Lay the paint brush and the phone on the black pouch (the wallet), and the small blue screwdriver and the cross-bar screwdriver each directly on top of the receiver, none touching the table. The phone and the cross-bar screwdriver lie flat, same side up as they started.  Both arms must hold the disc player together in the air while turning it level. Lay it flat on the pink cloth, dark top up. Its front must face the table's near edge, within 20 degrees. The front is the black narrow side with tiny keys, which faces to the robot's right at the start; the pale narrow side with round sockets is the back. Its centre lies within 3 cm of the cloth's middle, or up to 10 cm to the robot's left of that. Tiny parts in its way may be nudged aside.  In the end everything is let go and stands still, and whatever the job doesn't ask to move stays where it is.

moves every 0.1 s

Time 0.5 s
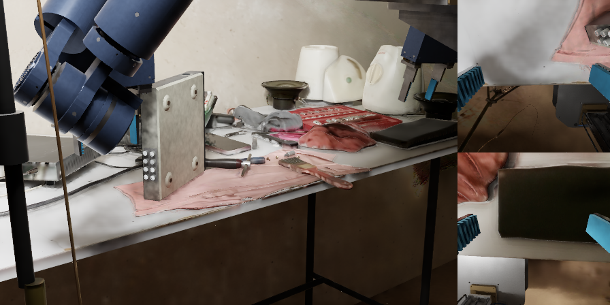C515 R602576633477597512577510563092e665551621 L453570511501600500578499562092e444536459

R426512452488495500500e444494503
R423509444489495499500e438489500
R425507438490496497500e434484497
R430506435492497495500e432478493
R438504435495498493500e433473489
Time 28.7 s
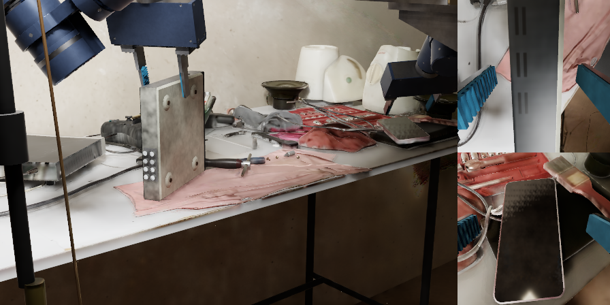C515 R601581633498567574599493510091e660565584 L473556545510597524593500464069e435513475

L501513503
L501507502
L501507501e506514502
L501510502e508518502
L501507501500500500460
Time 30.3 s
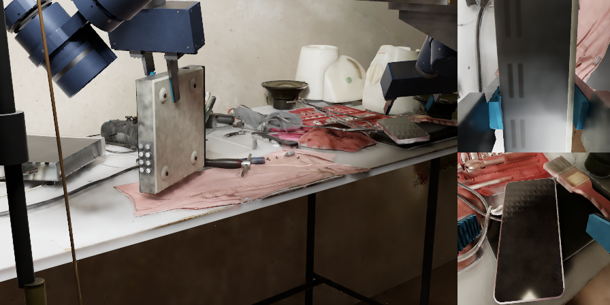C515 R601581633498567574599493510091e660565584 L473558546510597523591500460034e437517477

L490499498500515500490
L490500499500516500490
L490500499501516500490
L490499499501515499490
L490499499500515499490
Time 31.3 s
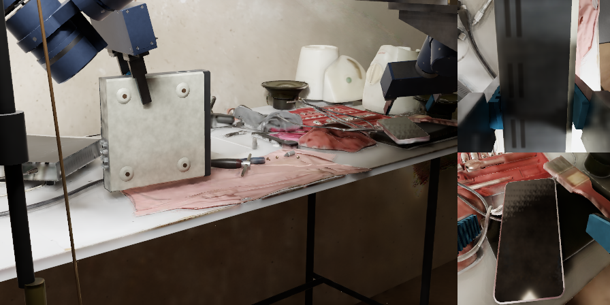C515 R601581633498567574599493510091e660565584 L462558544522597512549500413034e434512474

L491499500500516500490
L492499500500516500490
L493499500500515500490
L493499500500515500490
L496503500500509500490
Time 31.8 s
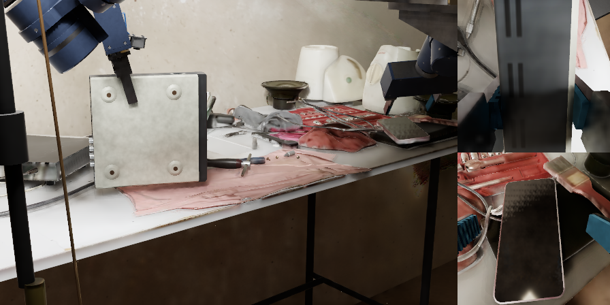C515 R601581633498567574599493510091e660565584 L458558544525597506524500403034e434509477

L499507501
L500507500
L501505500
L500504500
L500504500
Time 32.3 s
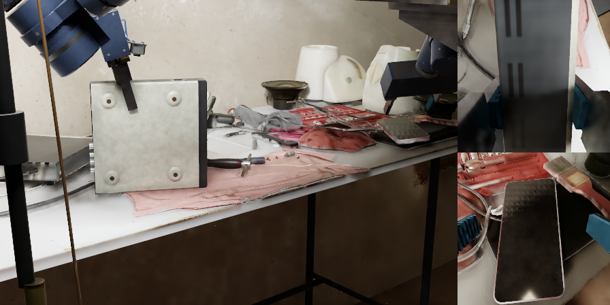C515 R601581633498567574599493510091e660565584 L458560544525597505522500402034e435511477

L500502500500500500533
L500500500500500500533
L500500500500499500524
hold
hold
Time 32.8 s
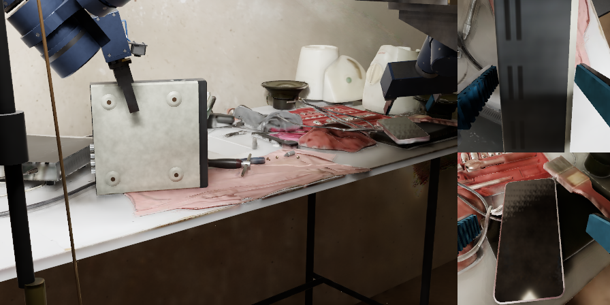C515 R601581633498567574599493510091e660565584 L458561544525597506522500402067e435511477

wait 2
L499495500
L498490500
L497487500500500500507
L497487500500500500507
L498488499500500500506
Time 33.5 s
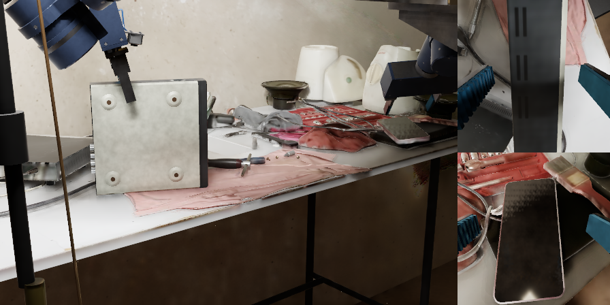C515 R601581633498567574599493510091e660565584 L457556544525597506522500402075e434508478

L498488499
L498487500500500500505
L498487500
L498488500500500500505
L499488500
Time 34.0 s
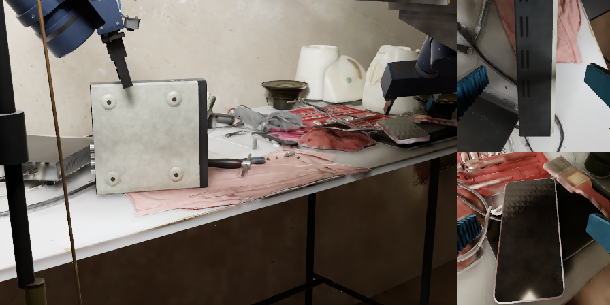C515 R601581633498567574599493510091e660565584 L456549544525597506522500402084e434504479

L499487499500500500505
L499487500
L499487500500500500505e503500507
L500487500e503501507
L501493500
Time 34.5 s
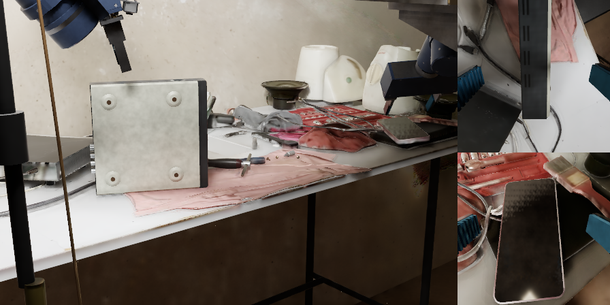C515 R601581633498567574599493510091e660565584 L455543544525597506522500402092e434502481

hold
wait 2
L500500501e500500500
L501501503499497500500e501501502
L503502505498494500500e503501505
L505502508498492499500e504502508
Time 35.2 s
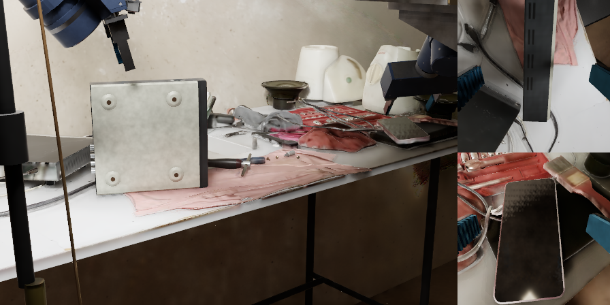C515 R601581633498567574599493510091e660565584 L456543545525597505526499403092e435502482

L506502511497490499500e505502511
L507503513496488500500e507501514
L509504516496486500500e508501516
L511504517495484500500e509501517
L512504518495482501500e511501519
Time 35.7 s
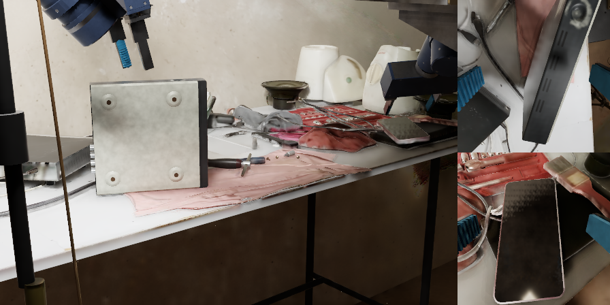C515 R601581633498567574599493510091e660565584 L461545553524597504553490416092e439503491

L513504520495481501500e513501520
L515505520494480501500e514500521
L516504520494479501500e515499522
L517504521494479501500e517499522
L518504521494479502500e518499522
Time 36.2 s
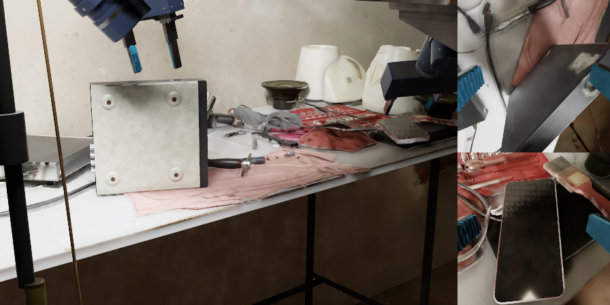C515 R601581633498567574599493510091e660565584 L469547563521598502582483445092e447503502

L519503520495478503500e519498521
L520503519495478503500e519498520
L520503519495478503500e521497520
L520501518496478504500e521496520
L520501517496479504500e521496518
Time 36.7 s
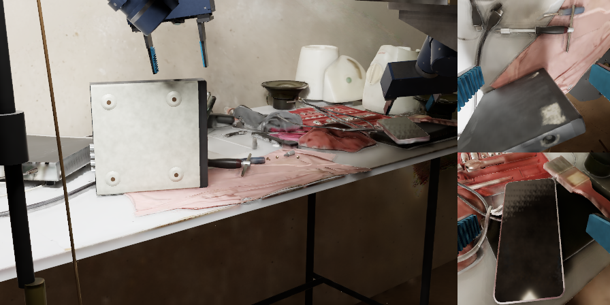C515 R601581633498567574599493510091e660565584 L479549573514599500598486487092e457501513

L519501515496480504500e521495517
L519500515497480504500e521495516
L518500514498481504500e520496514
L517499512499483504500e519496512
L516499510499484504500e517496511
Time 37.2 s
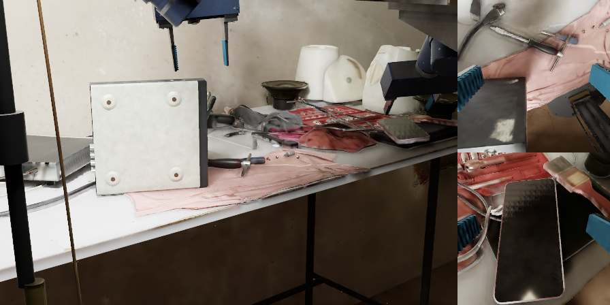C515 R601581633498567574599493510091e660565584 L488549580507600499597493524092e467499521

L514499509499485503500e517495510
L513499508499488503500e515495508
L511499507500490503500e512496507
L509499506500492502500e510497505
L505499504500494501500e507498504
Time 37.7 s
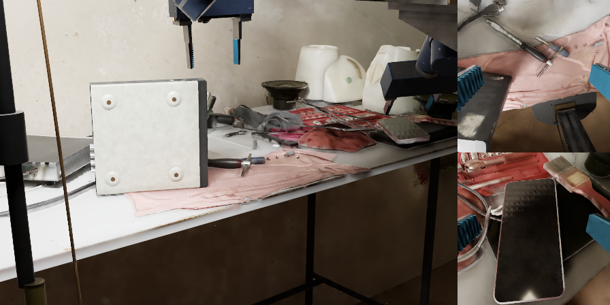C515 R601581633498567574599493510091e660565584 L493548584503600499591498542092e474497525

L503499502500497501500e504499502
Le502499501
hold
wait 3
L500503500500498500500e501502500
L500509500500495502500e502508500
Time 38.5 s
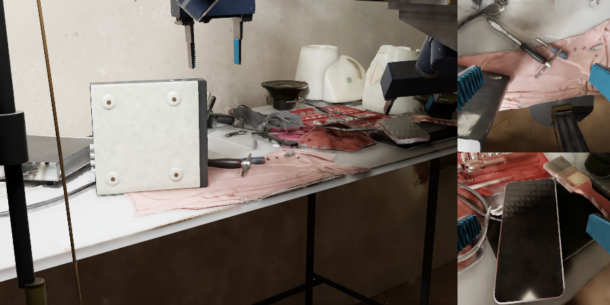C515 R601581633498567574599493510091e660565584 L494549585501600499588499547092e475498525

L499518499500490503500e505516500
L499525498500486504500e507523499
L500531497500483505500e510528498
L501534497501480505500e512532496
L503535495502477505500e514535494
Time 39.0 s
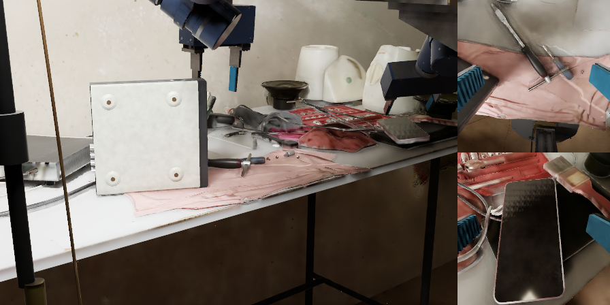C515 R601581633498567574599493510091e660565584 L494563584493600500568505573092e480511524

L505535494502477505500e516535493
L506534493503477505500e517534491
L507531492504477504500e517533490
L507527492504478503500e517530489
L508523492504481503500e516525490
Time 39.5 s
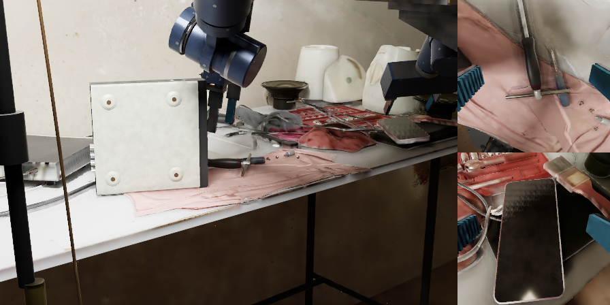C515 R601581633498567574599493510091e660565584 L497578581486599501533504594092e488527520

L507518493504484502500e513520491
L506513495503488501500e511515493
L503508497501493501500e507508496
L501503498e502503499
hold
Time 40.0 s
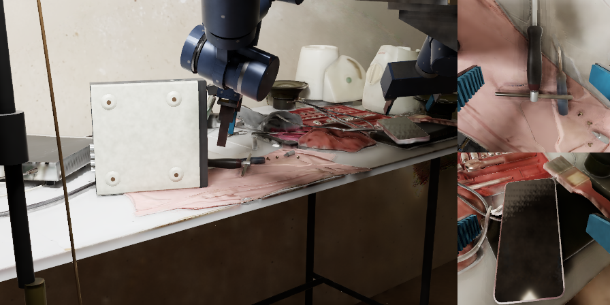C515 R601581633498567574599493510091e660565584 L499584579482598503515500599092e492534517

hold
hold
hold
L500506500500500500460
L499512500500500500460
L498514499500501500460
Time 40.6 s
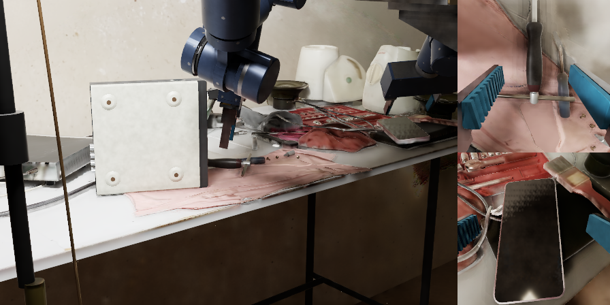C515 R601581633498567574599493510091e660565584 L499587579483598503515500599050e492535516

L498513499500501500478
L498514499500500500491
L498514500
L499514500
L499513500500501500500
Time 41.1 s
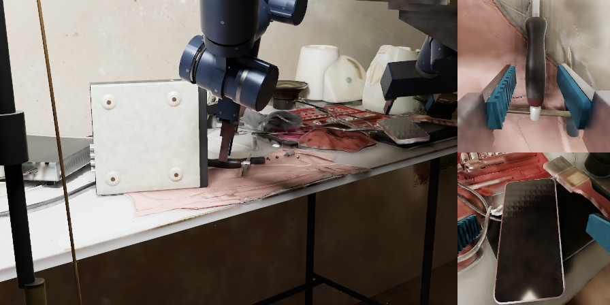C515 R601581633498567574599493510091e660565584 L499594579483598503516500599036e492537514

L499509500e506507496
L499506500e507506497
L500505500
L499505500
L500503500500500500465
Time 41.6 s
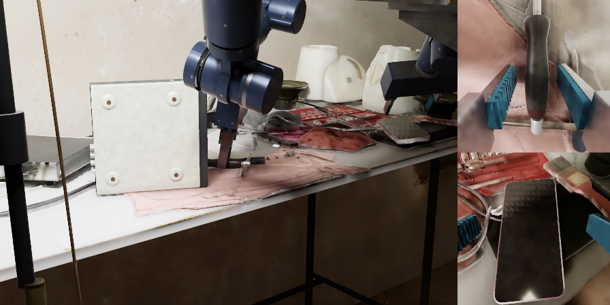C515 R601581633498567574599493510091e660565584 L498597579483598503516500599027e493539513

L500501500500500500465
L500500500500501500482
L500500500500501500482
L500500500500500500482
L500494500
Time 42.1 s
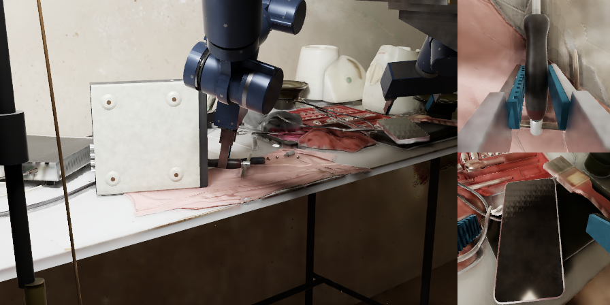C515 R601581633498567574599493510091e660565584 L498597578483598503517500599019e493539513

L500488500
L500486500
L500486500
L500486500
L500486500
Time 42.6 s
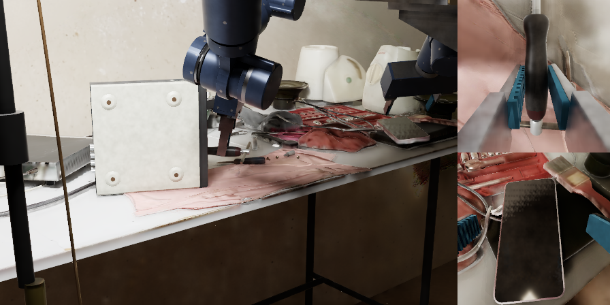C515 R601581633498567574599493510091e660565584 L498590578482598503516500599019e493537514

L500485500
L500486500
L500492501
L500497501
hold
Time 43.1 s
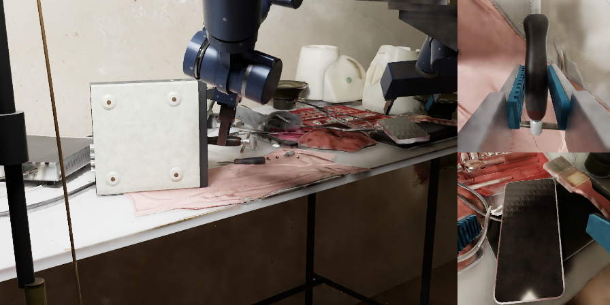C515 R601581633498567574599493510091e660565584 L498586579482598503517500599019e492535515

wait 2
L494500502e498499500
L477500507501499500490e492497500
L455499513501498501490e485494500
L435497516502498502490e480489501
L421493515503498503490e476487500
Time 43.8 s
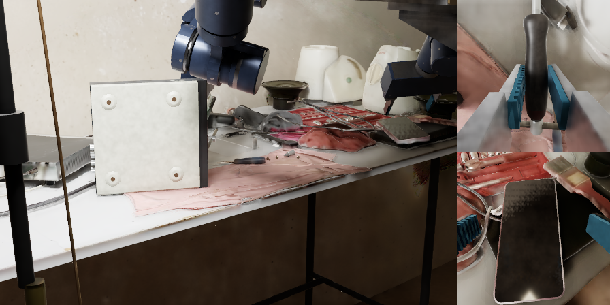C515 R601581633498567574599493510091e660565584 L476585583481598504515498599019e486532516

L409491511503497503490e473484500
L405489505503497503490e473482499
L409488499504498502490e474482498
L414487494504500502490e475482497
L426488491503500502490e479482497
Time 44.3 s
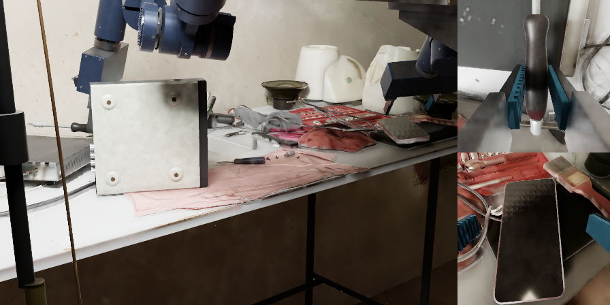C515 R601581633498567574599493510091e660565584 L433580583477597509514494599019e474524514

L441490490503500501490e483484498
L457492491e488488498
L476495495501501501490e493493499
L491497499e497498499
hold
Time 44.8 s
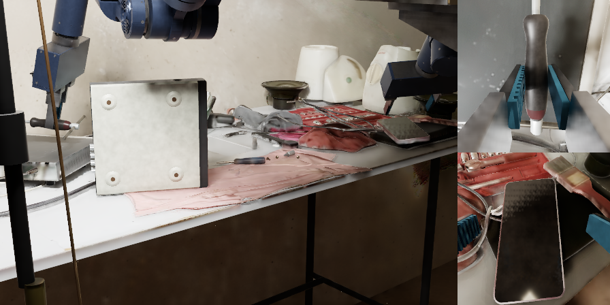C515 R601581633498567574599493510091e660565584 L414577579475596512515492598019e468519514

hold
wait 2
L500506500
L499511500
L500513500
L500510500
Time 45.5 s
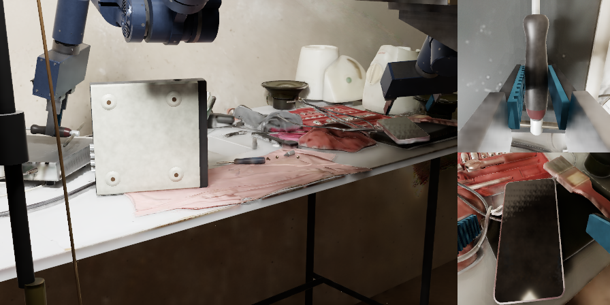C515 R601581633498567574599493510091e660565584 L414581580475596512516492598019e469520513

L500507500
L500505500
L500504500
L500504500
L500502499500500500517
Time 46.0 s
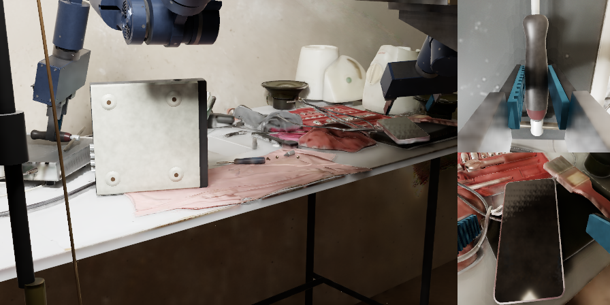C515 R601581633498567574599493510091e660565584 L414583580475596512516492598022e469521513

L500500500500500500517
L500501500500499500509
hold
hold
hold
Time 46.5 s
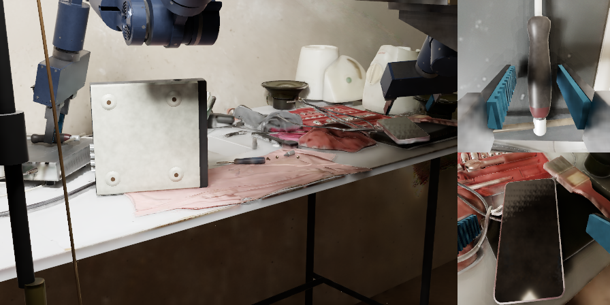C515 R601581633498567574599493510091e660565584 L414584579475596512515492599036e469521513

L500494500
L500488500
L500486500
L500486500500500500540
L500486500500500500540
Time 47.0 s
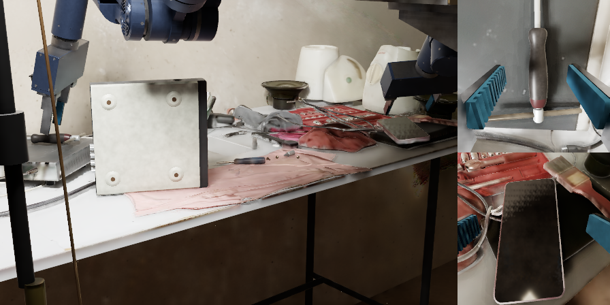C515 R601581633498567574599493510091e660565584 L413578579475596512515492599064e468519513

L500486500500500500539
L500492500500500500518
hold
hold
hold
L504501502e501500500
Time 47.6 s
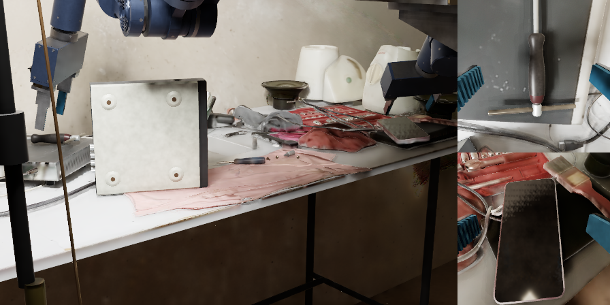C515 R601581633498567574599493510091e660565584 L413575579475596512515492599093e468518514

L514501508501500498500e503501502
L529502516502499497500e505501503
L544503522502498496500e508503505
L557505523502498494500e511503506
L569506523501498493500e513504507
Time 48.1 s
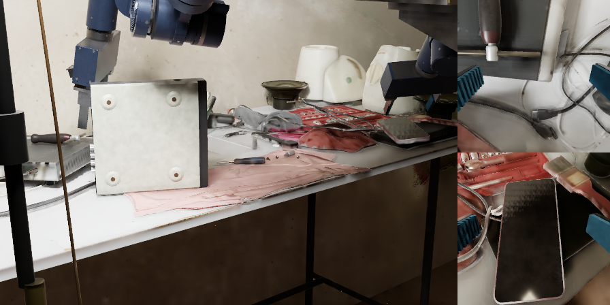C515 R601581633498567574599493510091e660565584 L435576590482597515510487599093e472519516

L579508520500498492500e515503508
L586509515499499491500e517504508
L591510507497499491500e518504508
L591510499496499492500e518503507
L587510492494500493500e518503507
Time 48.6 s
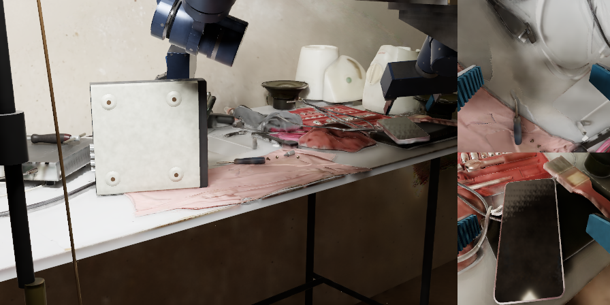C515 R601581633498567574599493510091e660565584 L481581595497599510505490599093e481521520

L579510486493500494500e518502506
L568508482494500495500e516503504
L556506481495500496500e513504503
L540505484495500497500e510502502
L523503490497500499500e506500502
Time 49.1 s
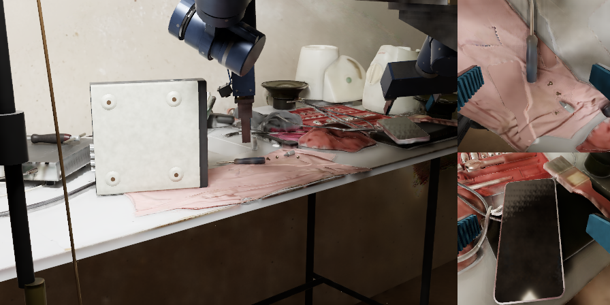C515 R601581633498567574599493510091e660565584 L511584587505600501503499600093e487522522

L509501496e502500501
hold
hold
hold
hold
L500506500500501500460
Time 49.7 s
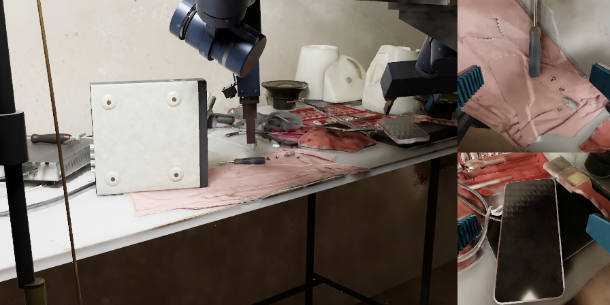C515 R601581633498567574599493510091e660565584 L512585587505600500504500600084e488522522

L501512500500501500460
L501514499500501500461
L501514499500501500479
L501514499500500500492
L501514500e508509497
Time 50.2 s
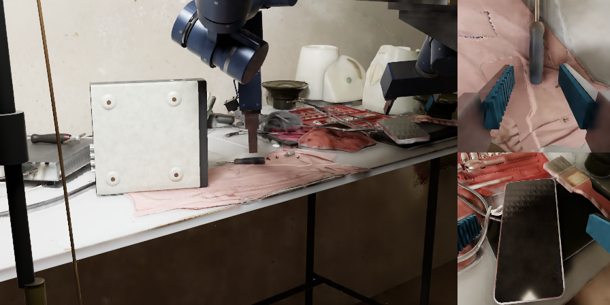C515 R601581633498567574599493510091e660565584 L513592586505600500504500600038e489525521

L500514500e509509497
L500512500500501500500
L501507500
L501505500
L500505500
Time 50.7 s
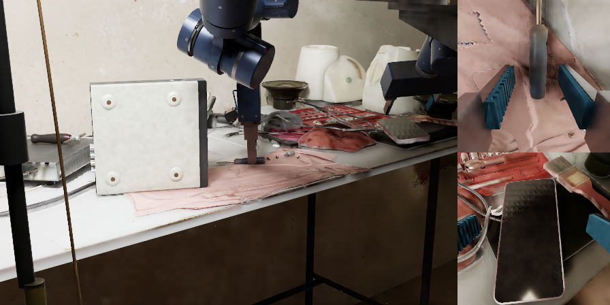C515 R601581633498567574599493510091e660565584 L513597586505600500505500600038e491528520

L500505500
L500504500
L500503500500500500463
L500501500500500500463
L500500500500500500481
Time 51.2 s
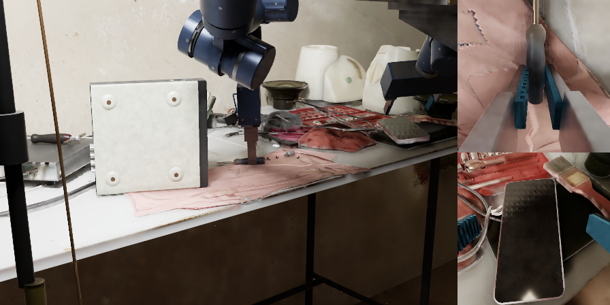C515 R601581633498567574599493510091e660565584 L513598586505600500505500600013e491528520

L500500500500500500488
L500500500500500500488
L500500500500500500488
L500494500
L500488500
L500486500e504498502
L500486500e504498502
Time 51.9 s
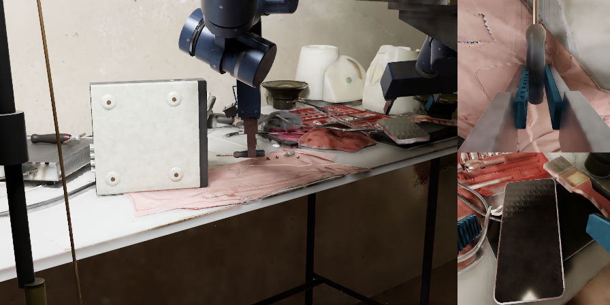C515 R601581633498567574599493510091e660565584 L513594586505600500505500600013e491528520

L501486500
L500486500
L500492500
L500498501
hold
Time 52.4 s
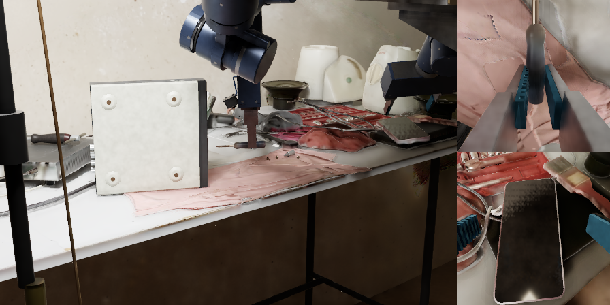C515 R601581633498567574599493510091e660565584 L513589586504600500505500600013e492526521

hold
hold
L494499500e498499500
L479498502e493498499
L459497505501501502490e488496498
L440494504501500504490e482495497
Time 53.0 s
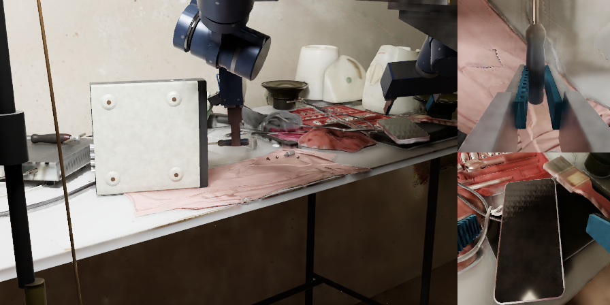C515 R601581633498567574599493510091e660565584 L505588587504600501507499600013e489526521

L425491501500500504490e477493496
L414488497500500504490e474491495
L410485491500500504490e472491493
L406483483500500504490e471490491
L409481476500500503490e471489489
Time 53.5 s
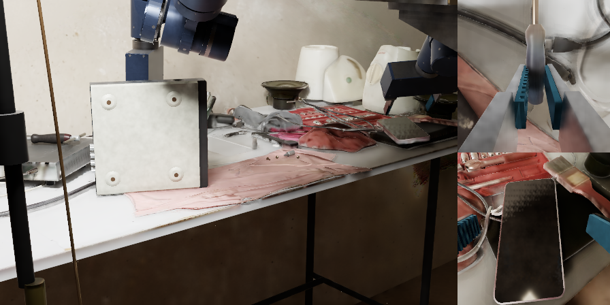C515 R601581633498567574599493510091e660565584 L455581581496600501509500600013e474521517

L414480470e472488489
L423481466500500501490e475487489
L434482465e478488489
L446484468500500500490e481488491
L459487472500501499490e484489492
